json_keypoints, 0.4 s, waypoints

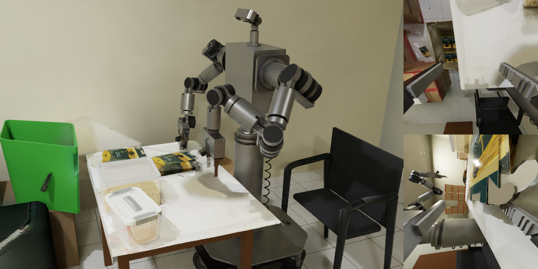R 266 -258 73, 17 97 -18, 9 -19 -98, 78. L 383 432 251, 2 -1 -100, -4 -100 1, 78. Camera 905 1739 908, -32 -88 -34, -94 34 0
{"right": {"points": [246.4, -374.4, 93.7, 261.9, -248.6, 120.3, 270.8, -267.4, 24.8]}, "left": {"points": [381.2, 433.6, 371.5, 381.4, 383.7, 251.9, 385.3, 481.3, 251.1]}}

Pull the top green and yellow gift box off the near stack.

{"right": {"points": [246.2, -372.6, 93.3, 261.6, -247.3, 119.5, 270.1, -264.5, 27.3]}, "left": {"points": [381.1, 433.4, 371.2, 381.2, 383.6, 251.6, 385.1, 481.1, 250.9]}}
